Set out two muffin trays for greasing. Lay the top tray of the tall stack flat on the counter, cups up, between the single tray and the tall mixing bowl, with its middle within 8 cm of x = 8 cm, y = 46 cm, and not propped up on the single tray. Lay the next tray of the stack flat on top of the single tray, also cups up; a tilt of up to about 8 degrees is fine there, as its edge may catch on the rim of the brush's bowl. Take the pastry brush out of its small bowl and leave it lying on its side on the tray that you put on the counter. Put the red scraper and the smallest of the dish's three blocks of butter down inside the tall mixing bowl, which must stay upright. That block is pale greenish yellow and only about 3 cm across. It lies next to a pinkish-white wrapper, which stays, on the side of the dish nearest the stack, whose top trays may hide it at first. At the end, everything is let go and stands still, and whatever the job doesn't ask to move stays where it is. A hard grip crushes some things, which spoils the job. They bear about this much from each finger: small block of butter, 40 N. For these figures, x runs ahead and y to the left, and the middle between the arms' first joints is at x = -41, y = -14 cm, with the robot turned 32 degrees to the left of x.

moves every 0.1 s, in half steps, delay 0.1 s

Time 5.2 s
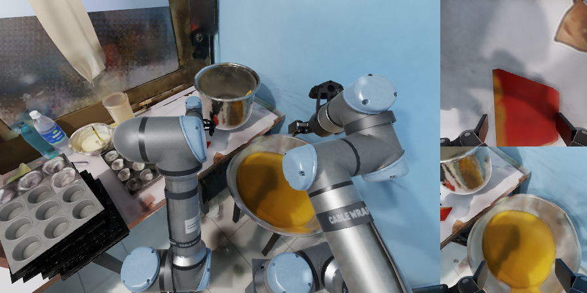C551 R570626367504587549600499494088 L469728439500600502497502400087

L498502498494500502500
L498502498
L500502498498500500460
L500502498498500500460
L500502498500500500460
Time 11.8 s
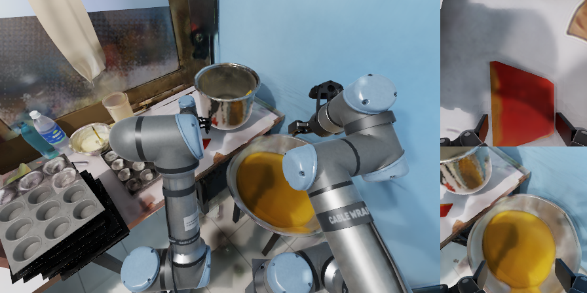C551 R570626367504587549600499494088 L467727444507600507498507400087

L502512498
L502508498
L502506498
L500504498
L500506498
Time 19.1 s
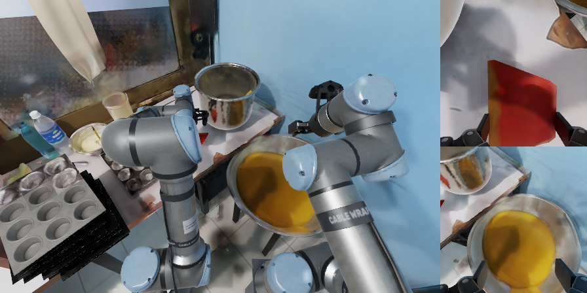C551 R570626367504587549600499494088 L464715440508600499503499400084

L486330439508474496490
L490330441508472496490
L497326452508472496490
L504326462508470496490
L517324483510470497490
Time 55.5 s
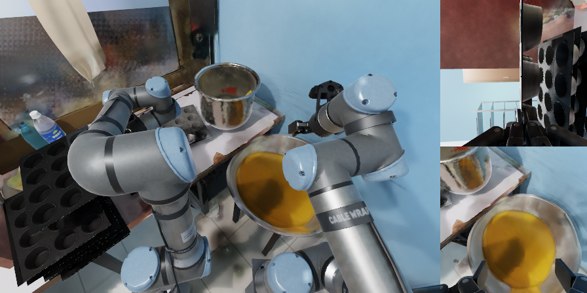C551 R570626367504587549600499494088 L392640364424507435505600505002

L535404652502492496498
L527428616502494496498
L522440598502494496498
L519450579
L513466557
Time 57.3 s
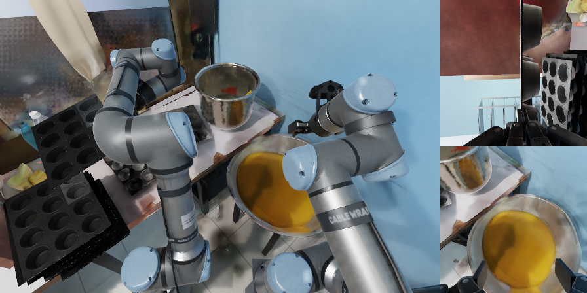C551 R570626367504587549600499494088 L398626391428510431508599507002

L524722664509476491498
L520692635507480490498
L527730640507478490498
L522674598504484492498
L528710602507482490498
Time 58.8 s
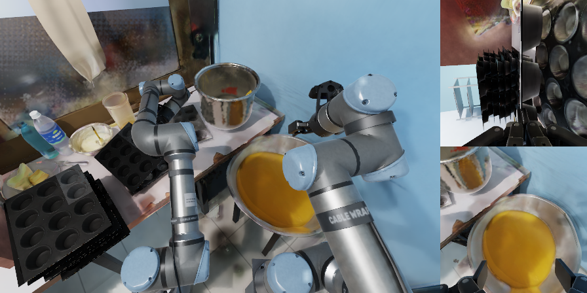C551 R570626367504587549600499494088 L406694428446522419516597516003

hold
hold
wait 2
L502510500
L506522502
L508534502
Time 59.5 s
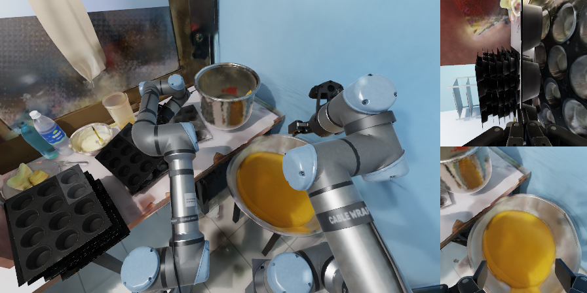C551 R570626367504587549600499494088 L407694428447523419516597517003

L510536503
L510540505
L512542507
L511544509
L511546509502500502498
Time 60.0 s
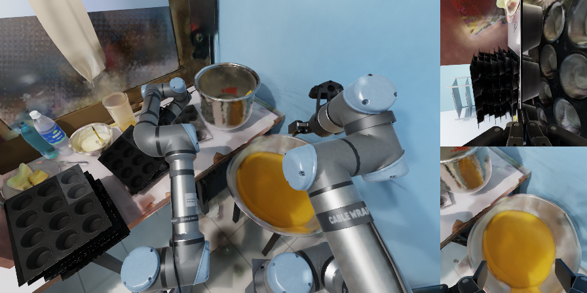C551 R570626367504587549600499494088 L408700429447523419516597517003

L509538509
L509540509512500497518
L509540509523500489518
L511544509533500482518
L511544511542498477517
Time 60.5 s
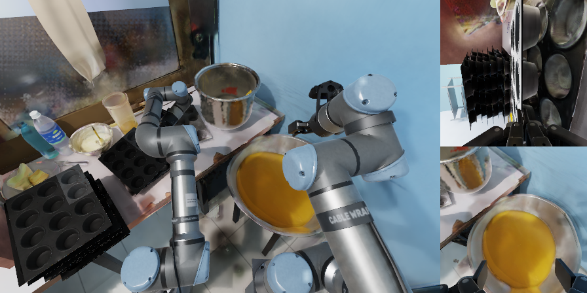C551 R570626367504587549600499494088 L409706430447526419517596520008

L507534508535498480506
L505534508533498482500
L505536508529500484500
L505536508527500486500
L515514521521500489500
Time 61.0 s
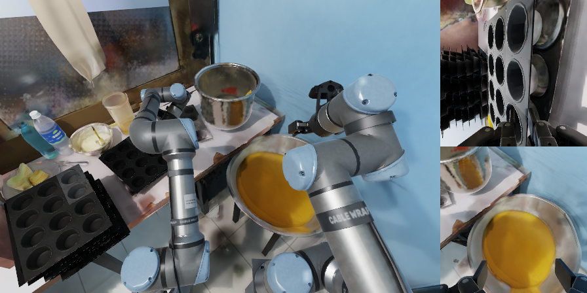C551 R570626367504587549600499494088 L411712431451544425525590536020

L524490534514500493500
L511450521512496497520
L496420504514492501520
L462404466522482505520
L432392436531472510520
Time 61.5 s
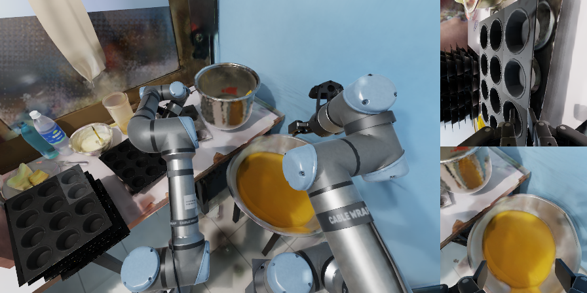C551 R570626367504587549600499494088 L412710434454553429529585545027

L411390410537464512507
L398392396541460515500
L419418415533468512500
L417420411533468512500
L413418409535466512500
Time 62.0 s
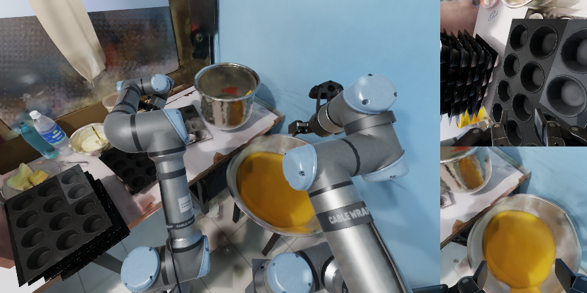C551 R570626367504587549600499494088 L400695423462563433515576563040

L406412400537464512500
L398406394541462513500
L410414404535464512500
L421426417531470510500
L445448443522478507500
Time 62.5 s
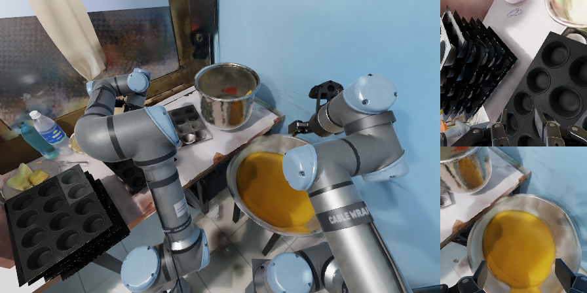C551 R570626367504587549600499494088 L386682409469573439498563577040

L466468462514486505500
L481482479508492502500
L491490487504496502500
L496494494
L498496496
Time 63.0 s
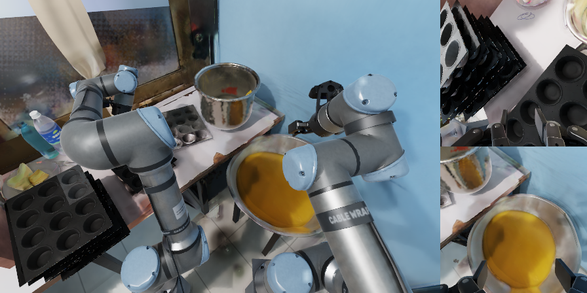C551 R570626367504587549600499494088 L381677403472577442491558581040

hold
hold
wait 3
L500506502502498500500
L494516508510488501500
L487534515522472503500
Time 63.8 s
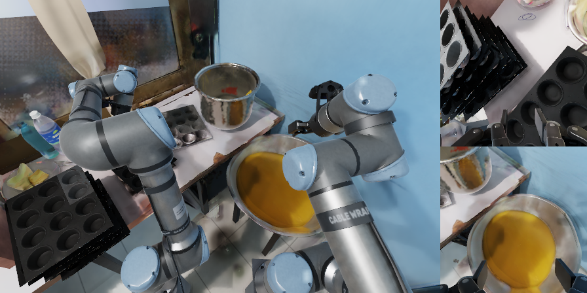C551 R570626367504587549600499494088 L381677403472577443490557582040

L476552525536454506500
L464570538549436511500
L451584551561418512500
L436590564573404513500
L423590575581392511500
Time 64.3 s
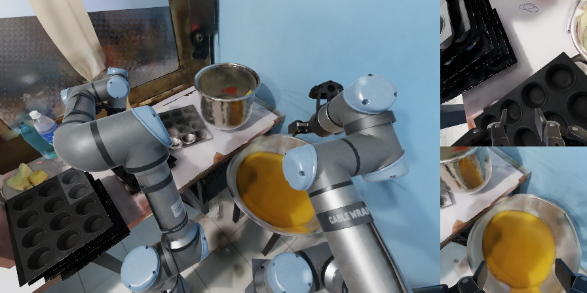C551 R570626367504587549600499494088 L377685407482586453466539586040

L409582585586382509500
L394570592590376506500
L382552593592374500500
L374532590592378496500
L371512582591384492500
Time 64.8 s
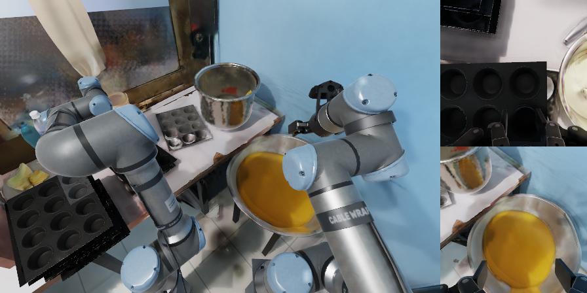C551 R570626367504587549600499494088 L363697419495599489419503559040

L371494570585392487500
L378478557581404485500
L389468543573416484500
L404464532563430484500
L423464521551446485500
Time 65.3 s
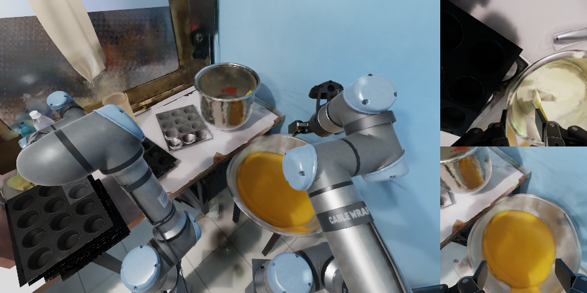C551 R570626367504587549600499494088 L344697430496595531400494506040

L445470513539462488500
L465480508524476493500
L480488505514486497500
L490494503508494498500
L496496502
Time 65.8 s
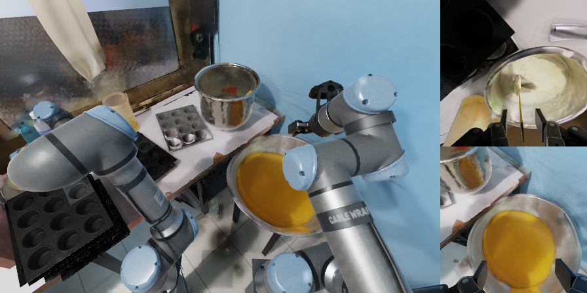C551 R570626367504587549600499494088 L336693432492588547401499485040

hold
hold
hold
hold
hold
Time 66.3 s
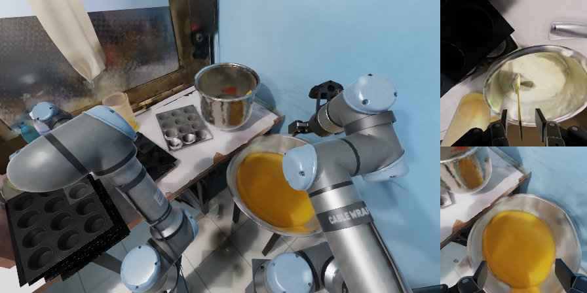C551 R570626367504587549600499494088 L336693432492587548401500484040

L500508508
L497516518
L497522524
L496530532
L496532534
L494534536
L496530532
L494530532
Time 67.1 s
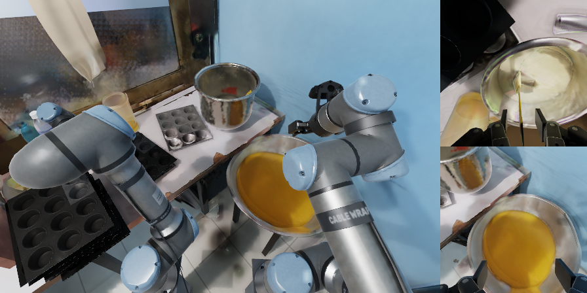C551 R570626367504587549600499494088 L335696436492587548401500485040

L496530532
L496528530
L497522524498500500460
L497516516498500500460
L497512510498500500460
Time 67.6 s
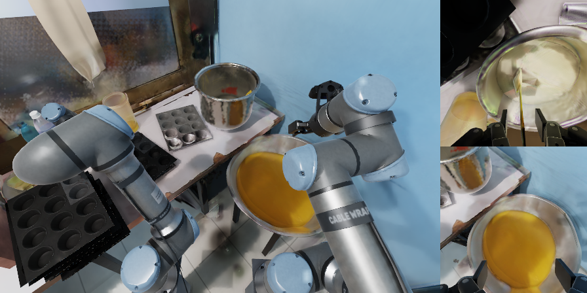C551 R570626367504587549600499494088 L335700440492587548401500485040

L500508506
L500506502500500500474
L500504502500500500490
L500504500500500500495
L500504500500500500495
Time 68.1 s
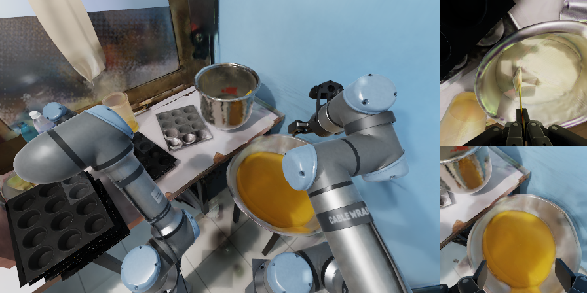C551 R570626367504587549600499494088 L335701441492587548401500485005

L502504498500500500495
L502504498
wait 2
L502502498
L502482498
L502460498
L502420496
L502380496
L516364475500512508496
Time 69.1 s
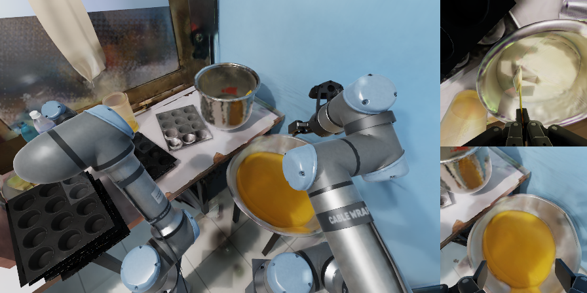C551 R570626367504587549600499494088 L335699442493588548401500485005

L531362454497524514496
L546376431497536522496
L557390415496544526496
L564404404496550530496
L568410400496552530496
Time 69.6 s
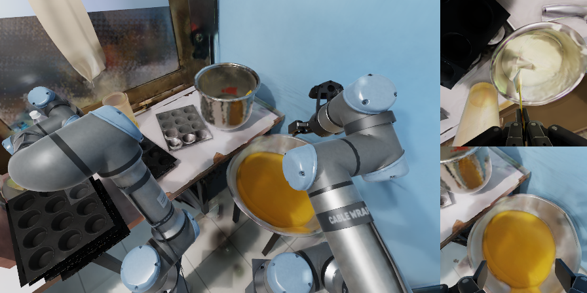C551 R570626367504587549600499494088 L339679435492588548400492497004

L571414396496554532496
L573416396496554532496
L570418398496554532496
L570420400496552530496
L561432414496546526496
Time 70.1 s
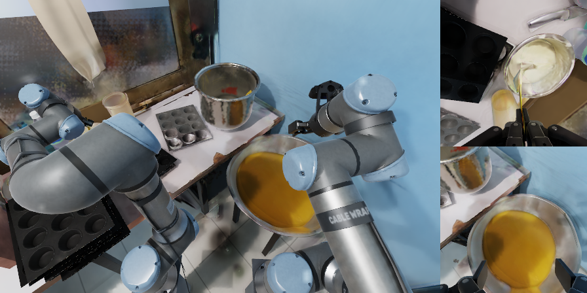C551 R570626367504587549600499494088 L349667421491587548405478522004

L553442425497538522496
L537460448497526516496
L524474465499516510496
L513486481500510506496
L507492488
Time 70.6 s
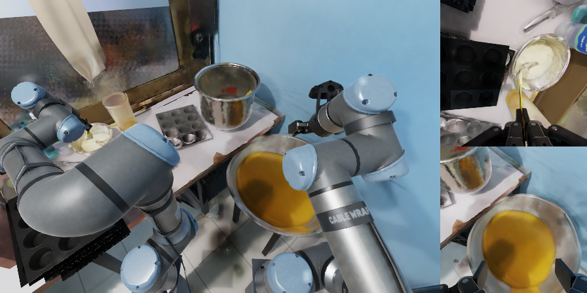C551 R570626367504587549600499494088 L356658410491587548415468542004

L504496494
L502498496
hold
hold
hold
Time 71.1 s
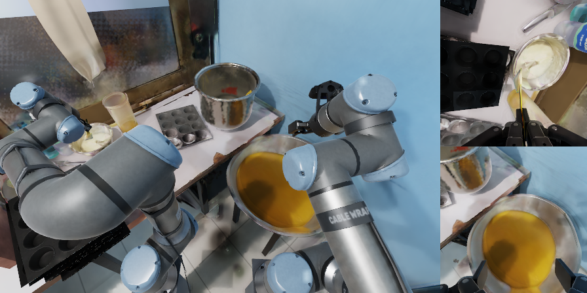C551 R570626367504587549600499494088 L357657409491587548416467543004

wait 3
L500502506500502502496
L505512520498510508496
L512528541495522518496
L522548569492538530496
L534566596491554542496
L553584623489568553496
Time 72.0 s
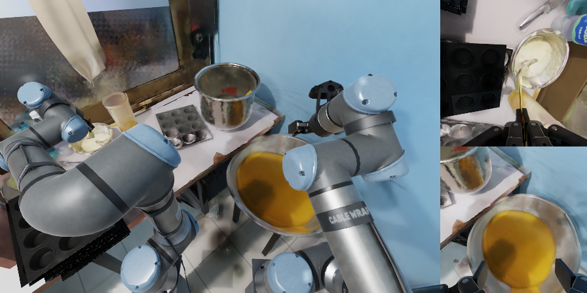C551 R570626367504587549600499494088 L358660413489587548422463550004

L575602647488582565496
L602616665485592575496
L631626676485600583496
L610598637488578565496
L634602638488582571496
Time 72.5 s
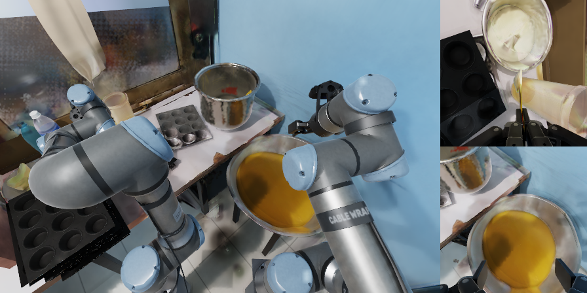C551 R570626367504587549600499494088 L370675435480585549465447578004

L660608636489586575496
L696618638489594585496
L664596606492576568496
L686598598492578572496
L705600583493578576496
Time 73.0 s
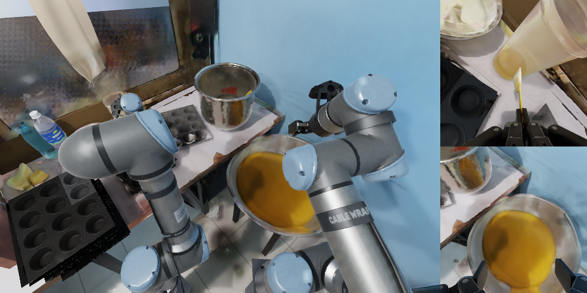C551 R570626367504587549600499494088 L393690455471578555522450583004

L734604572495582582496
L689584552496564566496
L698582536498562566496
L699580518498560564496
L706580505498560566496
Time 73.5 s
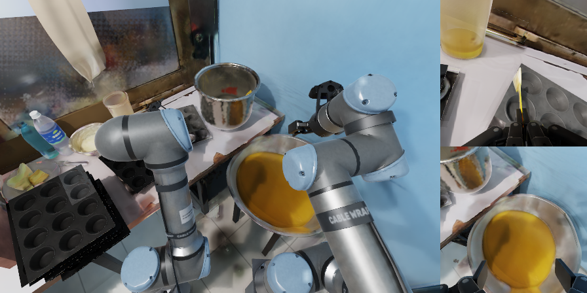C551 R570626367504587549600499494088 L423704465466568565567468567004

L703576492500556564496
L683568481500550558496
L652556477501540548496
L612540479500528536496
L571528484501518524496
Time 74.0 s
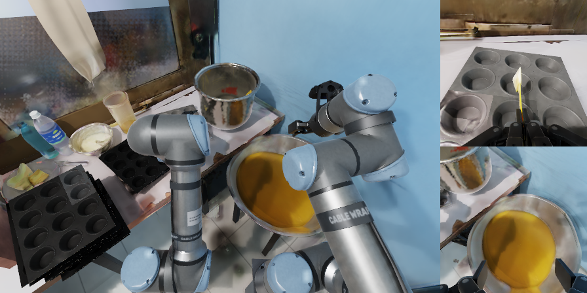C551 R570626367504587549600499494088 L449713465466558574588491547004

L541516488499510514496
L520510493500506508496
L510506497
L506504498
L504504498
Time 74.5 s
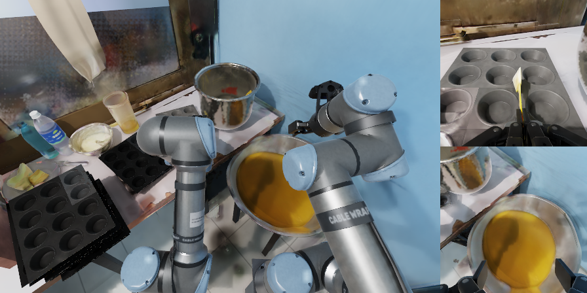C551 R570626367504587549600499494088 L457716463466555577592500540004

L502504500
hold
hold
hold
hold
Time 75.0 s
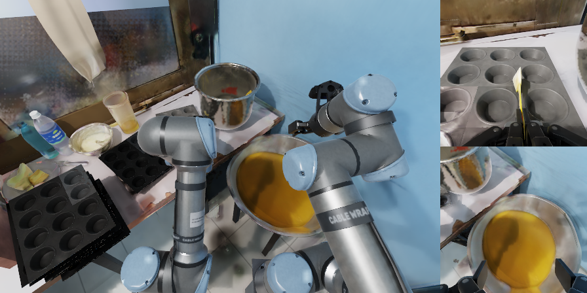C551 R570626367504587549600499494088 L458717463466555577592501540004

hold
L500498500500498498540
L500498500500498498540
L500498500500500498540
L500498500500500500540
L500496500502500500527
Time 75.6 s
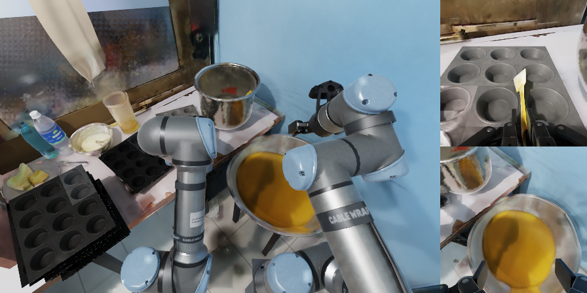C551 R570626367504587549600499494088 L458717463466555576592500540024

L500496500502500500511
hold
hold
hold
hold
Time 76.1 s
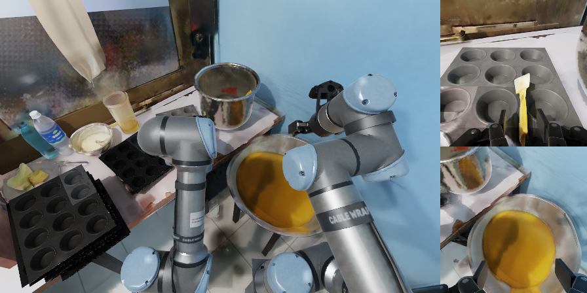C551 R570626367504587549600499494088 L458717463466554577592500540044

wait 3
L502480494
L503460488
L492434461494490494524
L480414437493480488524
L463408412489468479524
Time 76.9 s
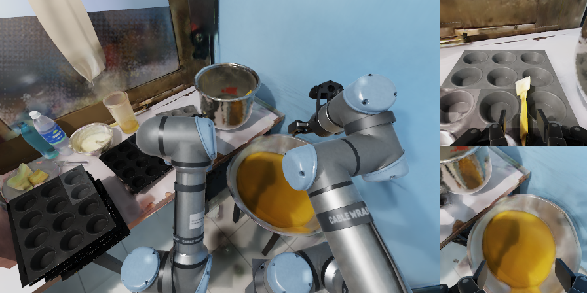C551 R570626367504587549600499494088 L458713462466555576591500541044

L452406393486458473524
L443408380484452469510
L438410374484450467500
L436410370482448467500
L434412368482448467500
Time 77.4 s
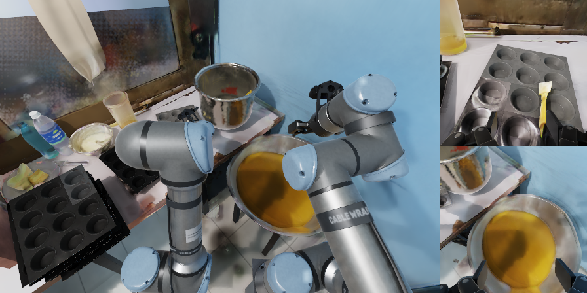C551 R570626367504587549600499494088 L451699446460565564580492559068

L434412368482446467500
L434412366482446467500
L436412366482446467500
L436412366482446465500
L438414368484448467500
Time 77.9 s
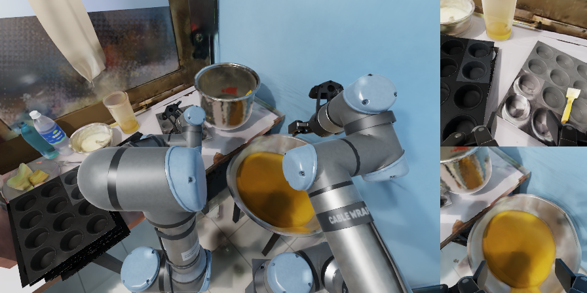C551 R570626367504587549600499494088 L441685427457578546559486580068

L440414372484448467500
L449424391486456471500
L456434407487462475500
L470454436493474484500
L482470459495484490500
